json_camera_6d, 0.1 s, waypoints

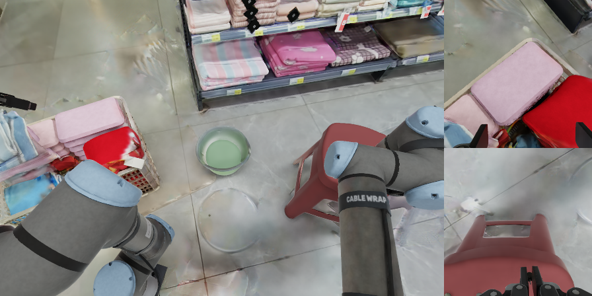R 413 102 735, 0 49 87, -95 -27 15, 9. L -606 -134 728, 14 3 99, 96 24 -14, 87. Camera 1171, 0 -49 -87
{"right": {"position": [0.413, 0.102, 0.735], "rotation": [-0.304, 0.829, -0.468, -0.953, -0.265, 0.149], "gripper": 0.009}, "left": {"position": [-0.606, -0.134, 0.728], "rotation": [0.242, -0.970, 0.000, 0.961, 0.240, -0.141], "gripper": 0.087}}

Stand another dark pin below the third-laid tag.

{"right": {"position": [0.424, 0.088, 0.734], "rotation": [-0.308, 0.829, -0.467, -0.951, -0.269, 0.150], "gripper": 0.000}, "left": {"position": [-0.606, -0.134, 0.728], "rotation": [0.243, -0.970, 0.000, 0.960, 0.240, -0.141], "gripper": 0.087}}
